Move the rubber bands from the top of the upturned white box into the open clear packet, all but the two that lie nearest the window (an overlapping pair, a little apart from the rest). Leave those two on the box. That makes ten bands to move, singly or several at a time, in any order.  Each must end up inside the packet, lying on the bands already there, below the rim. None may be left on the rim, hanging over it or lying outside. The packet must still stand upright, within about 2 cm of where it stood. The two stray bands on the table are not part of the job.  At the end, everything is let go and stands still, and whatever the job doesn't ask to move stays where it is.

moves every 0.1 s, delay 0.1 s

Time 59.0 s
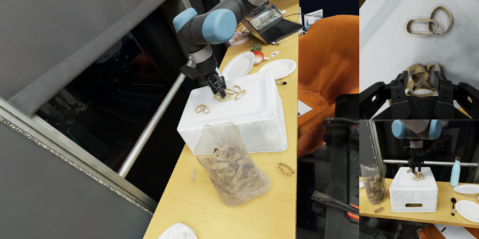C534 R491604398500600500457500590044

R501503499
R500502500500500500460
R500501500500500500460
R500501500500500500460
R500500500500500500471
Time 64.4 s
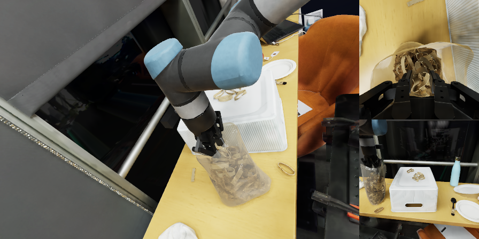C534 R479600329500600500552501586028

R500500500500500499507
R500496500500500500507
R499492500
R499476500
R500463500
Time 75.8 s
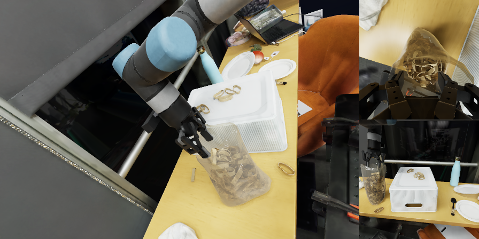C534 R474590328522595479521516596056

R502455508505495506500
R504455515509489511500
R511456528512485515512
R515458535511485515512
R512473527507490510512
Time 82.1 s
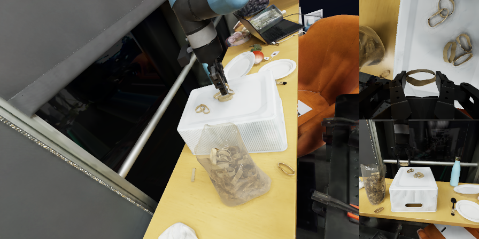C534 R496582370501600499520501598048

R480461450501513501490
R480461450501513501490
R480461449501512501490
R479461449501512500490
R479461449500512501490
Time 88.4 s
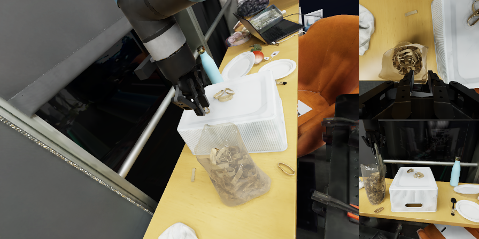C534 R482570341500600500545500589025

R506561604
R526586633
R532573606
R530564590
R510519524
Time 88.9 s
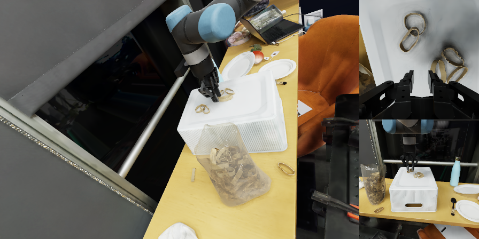C534 R491603393500600500545500589025

R500502500
R500502500
R500502500
R500502500
R500502500
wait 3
R500503500
R500504500
R500505499500499500500
R500504499
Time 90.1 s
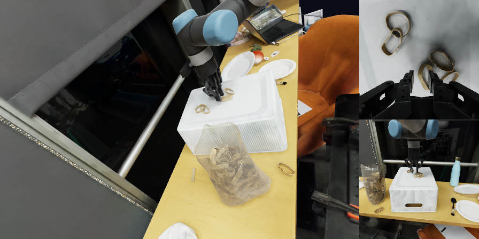C534 R491604393500600500545500589025

R501504499
R501504499
R501505499
R500505499
R500505499
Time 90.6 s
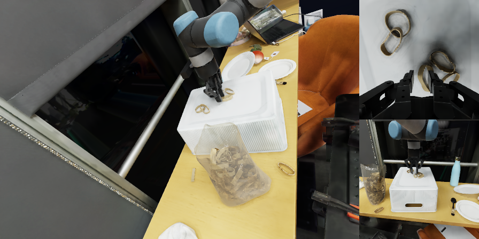C534 R491605393500600500545500589025

R501504499500499500500
R501504499
R501504498
R501504499
R501504498
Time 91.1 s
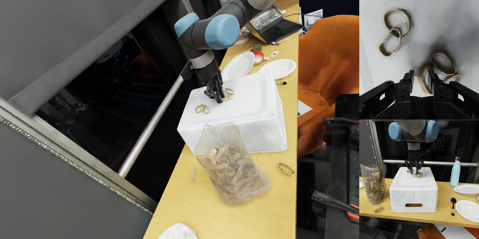C534 R491606393500600500544500590025

R500503499500499500475
R501502498500499500475
R501502499500500500476
R501502498500500500490
hold
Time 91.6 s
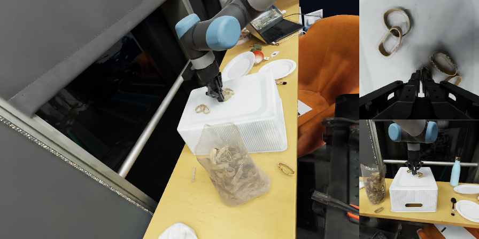C534 R491607393500600500544500590004

hold
hold
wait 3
R501490499
R501479499
R498470487
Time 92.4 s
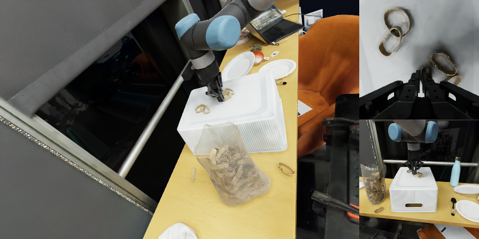C534 R491604393500600500543500590004

R494468477500499500496
R490466462
R489465457500498500496
R488464451
R488464451500497500496
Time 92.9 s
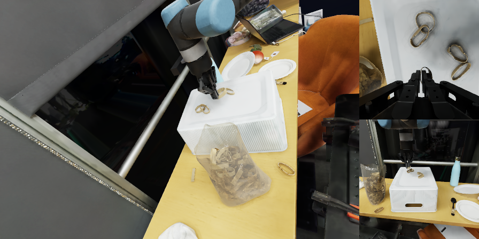C534 R487590379500600500542500591004

R488465450
R488466450500497500496
R488466450
R488466450500498501496
R488465451501498501496
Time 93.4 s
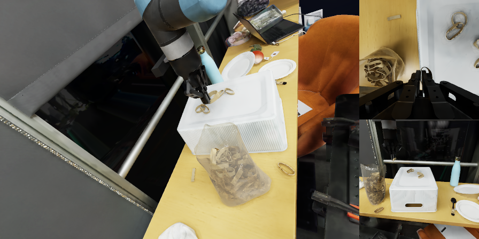C534 R482577356501600499539500592004

R487465451
R487465451501498500496
R487465450
R492476468
R497487485
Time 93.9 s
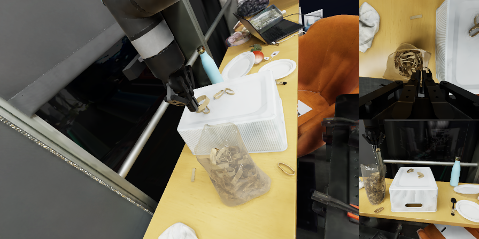C534 R476563335501600500536500593004

R501496499
R501497499
R501497499
R501497499
R501498499
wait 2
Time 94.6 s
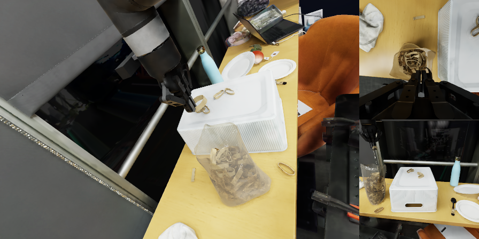C534 R476562335500600500536500593004

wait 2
R499511500
R496538500500499500496
R494570498
R496591495
R501588492
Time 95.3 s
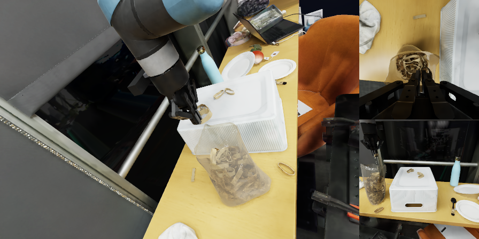C534 R475582334500600501535500593004

R504564493
R503532496
R500511499
R499503500
R499503500
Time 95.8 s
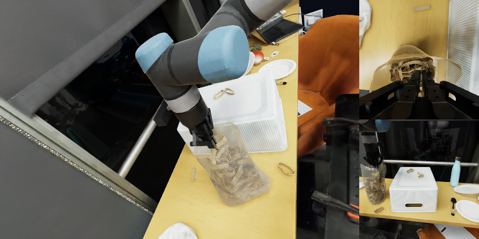C534 R476597333500600500535500594004

R500503500
R499502500
R499502500
hold
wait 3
R500500500500500500514
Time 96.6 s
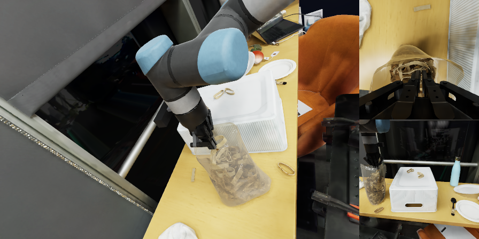C534 R476598333500600500535500594004

R500500500500500500507
R500496500500500500507
R500492500
R500479500
R500468501
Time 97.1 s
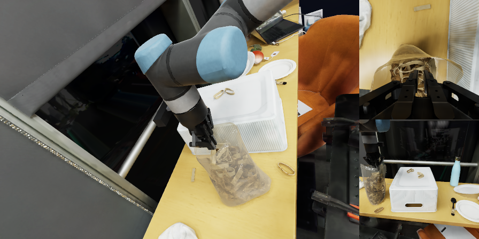C534 R476596332501600500535500594011

R500459501
R500459501
R503458507500508501500
R505457514500517501500
R510457528500523501526
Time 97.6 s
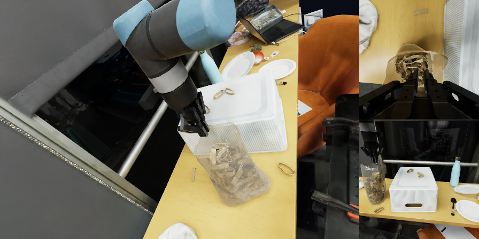C534 R477579335501600499543500590011

R513459536501524500526
R510473527501515500525
R505486511500507501513
R501496500
R501496500
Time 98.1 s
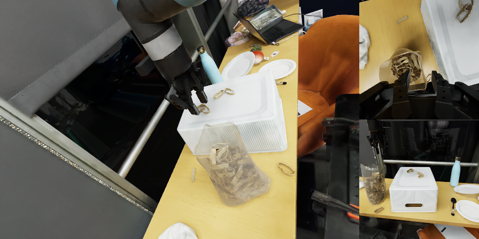C534 R480570343500600499561500579036

R501497501
R501497501
R501498500
R500498500
hold
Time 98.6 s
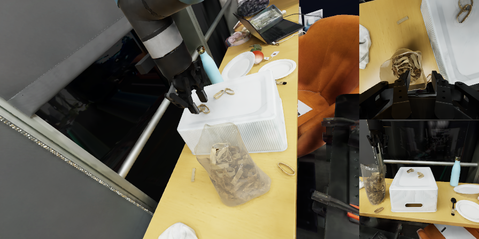C534 R480569343500600500561500579036

hold
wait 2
R502510518500504500500
R510535564500515500500
R527566617500528499500
R525555593500522499500
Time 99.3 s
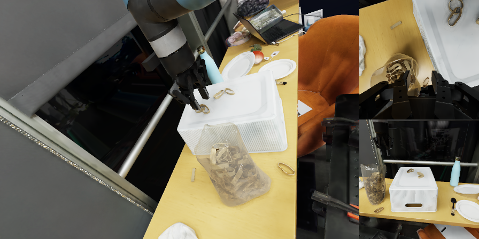C534 R483578363499600500573500569036

R540563599500524499500
R549564595500524500500
R544556583499522500500
R530535545499513500500
R511515514499504499500
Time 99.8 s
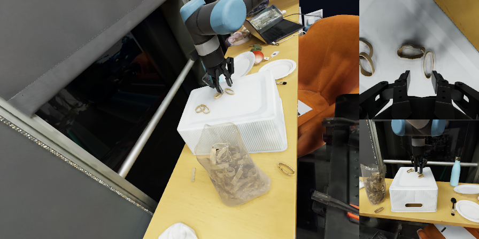C534 R499601399499600500590501543036

R509512511500503499500
R500503499
R500503499
R500502499
R500502499
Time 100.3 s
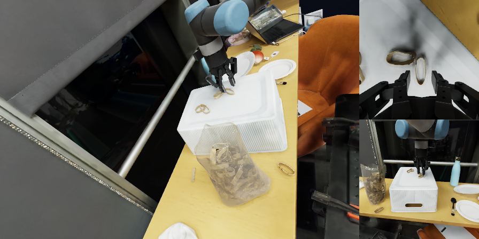C534 R501603402500600500591500541036

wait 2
R500503500
R500504500
R500505500
R500505500
R500505500
R500505500500501500500
R500504499
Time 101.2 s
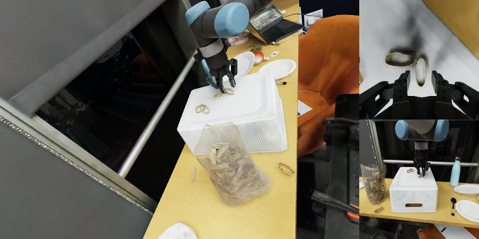C534 R501605402500600500591500541036

R500504499
R500504500
R500505500
R501505500
R501504500
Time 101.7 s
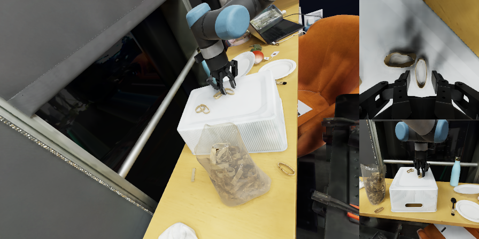C534 R501606402500600500592500540036

R501504500499501500500
R500504500
R500503500
R500502501500500500463
R500501501500500500463
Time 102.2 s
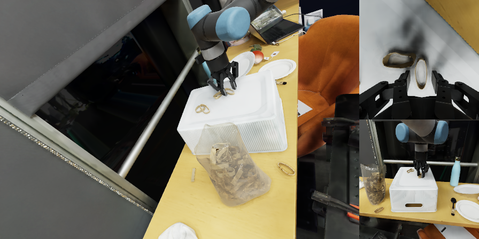C534 R501607402500600500592500539036

R500501501500500500464
R500501500500500500479
R500500500500500500479
R500500500500500500479
R501489500
R500478500
R496468487500496501490
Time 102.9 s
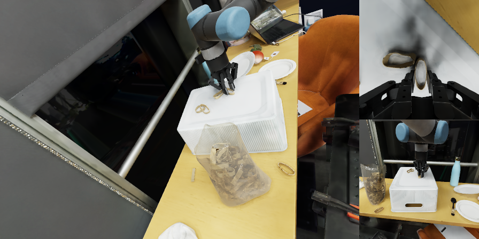C534 R501605402500600499592500539020

R491465474500491501490
R486462457499486502490
R483460451499484502490
R482459445498483502490
R482459445499483502490
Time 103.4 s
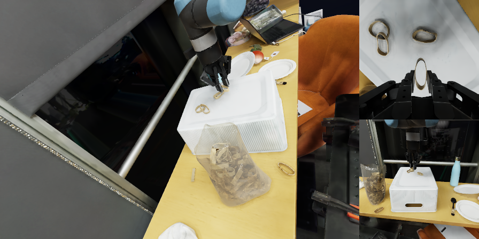C534 R495589385498600497583503556020

R482460444498483502490
R482460444499484503490
R482460443498483502490
R482460443499483502490
R482460444499483502490
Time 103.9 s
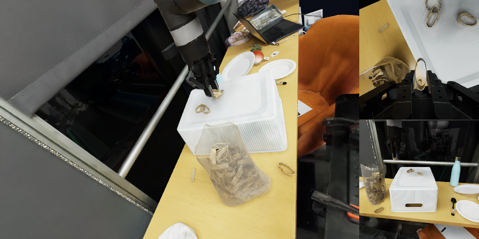C534 R488573360497600493565507575020

R482460444499484503490
R482460444498483503490
R482460443498483503490
R482460443499483503490
R482460443499483503490
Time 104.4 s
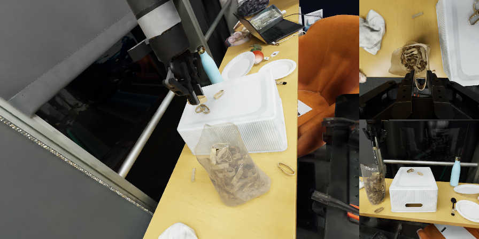C534 R480557335496599489544511589020

R488473464500489502490
R495485484500495501490
R500495499
R500496499
R500497499
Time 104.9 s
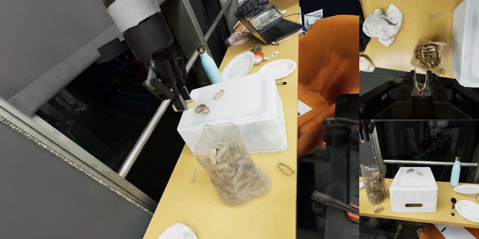C534 R477551326496599488535512593020

R500497499
R500497499
R500498499
hold
hold
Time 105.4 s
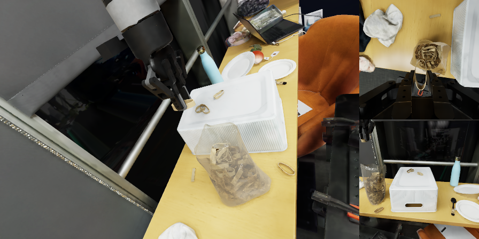C534 R477551325496599489535512593020

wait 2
R499507502
R496525506502498499490
R494549511503495499490
R494572513505493498490
R497586513505492498490
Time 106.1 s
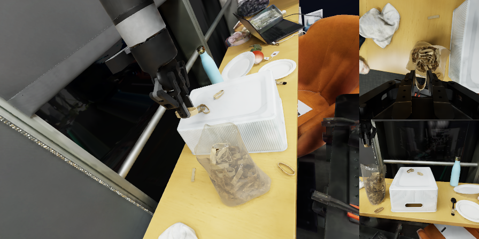C534 R475564328496600492530509595020

R501589510506492497490
R505583507505492497490
R508568503504493498490
R507547501502495498490
R505524500
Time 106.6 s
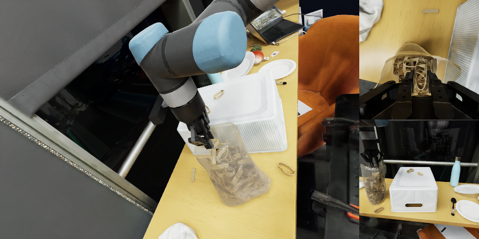C534 R476596331499600500520500598020

R502510500
R502505500
R502505500
R501503500
R501502500
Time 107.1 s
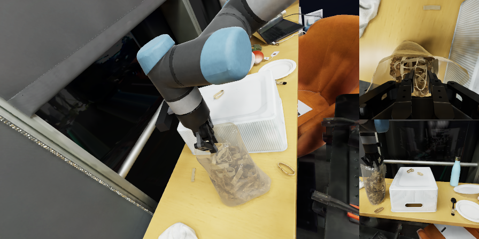C534 R477598331500600500519500598020

hold
hold
hold
hold
R500500500500500500514
R500500500500500500507
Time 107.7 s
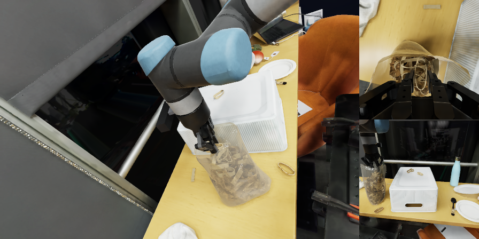C534 R477598331500600500519500598020

R500496500500500500507
R500492500
R500479500
R499467501
R499458501
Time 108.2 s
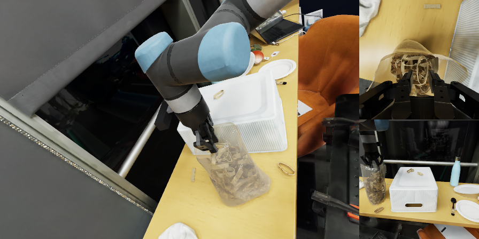C534 R477593331501600499519501598028

R499457501
R500456508501492501500
R502455515501483501500
R504457529501477501516
R506459537500477501516
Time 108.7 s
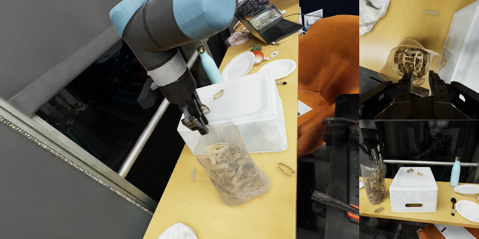C534 R478576336501600500503500600028

R504473528500485501516
R502486512500493501500
R500497500
R499497500
R499497499
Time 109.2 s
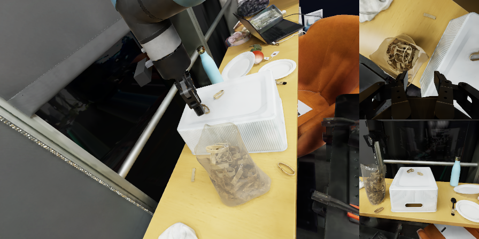C534 R479569343501600499490501599044

R499497499
R500498499
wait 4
R499502505
R499509519500497500500
R498519539500493500500
R500529559500488500500
R503538574500486500500
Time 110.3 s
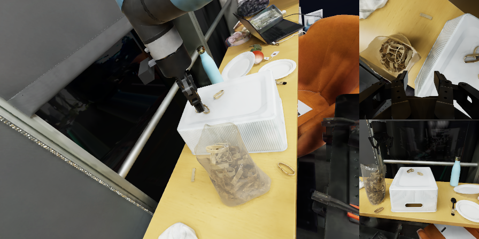C534 R478574354500600500482500598044

R508544583500484500500
R513549587500484500500
R518550586500483500500
R522549579500485500500
R523544568500486499500
